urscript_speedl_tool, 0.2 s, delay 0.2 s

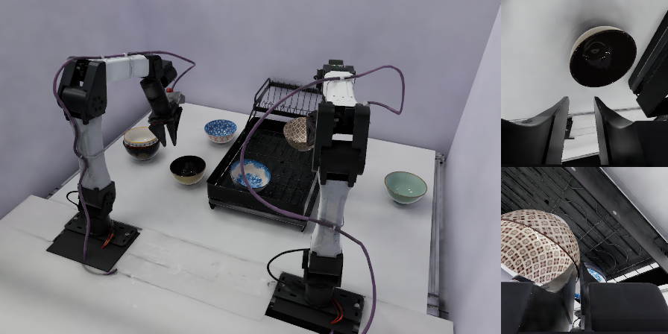R 174 614 938, 3 92 39, 29 37 -89, 4. L -250 682 1044, 24 97 2, 96 -24 -16, 30. Camera 820, 0 60 80, 100 0 0

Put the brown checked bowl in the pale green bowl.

speedl(in_tool([0.192, 0.001, 0.039, -0.11, 0.22, 1.01]), a=5) # right
rq_move(255) # right
speedl(in_tool([0.005, 0.005, -0.009, -0.02, 0.03, 0.01]), a=5) # left
rq_move(166) # left
